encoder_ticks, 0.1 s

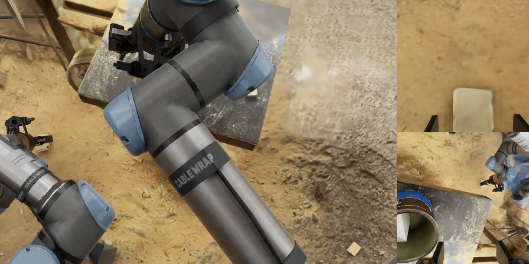R joints -36 -106 -69 -79 102 -138, 456 205 897, -2 34 -94, -23 91 34, 63. L joints -19 -177 -106 20 74 43, 344 677 70, 29 3 -96, 43 -89 11, 84. Camera 167 28 1586, 25 4 -97, 28 -96 4
1644,839,1266,1148,3211,481,63,1833,30,846,2277,2894,2540,84

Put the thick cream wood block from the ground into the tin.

1644,839,1266,1148,3211,481,62,1809,8,882,2265,2926,2524,78
